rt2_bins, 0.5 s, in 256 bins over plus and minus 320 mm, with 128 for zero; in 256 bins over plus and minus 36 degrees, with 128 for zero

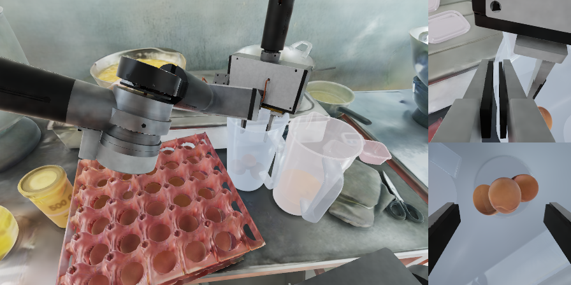R 464 -234 162, -11 9 -99, 78 63 -3, 53. L 500 -176 218, 63 -52 -57, -60 -80 6, 3. Base. Head -18 42. Camera 138 -25 462, 71 -24 -67, -30 -95 1

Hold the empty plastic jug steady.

0 129 126 139 127 130 127 96 128 128 128 128 128 128 255 128 128 128 128 128
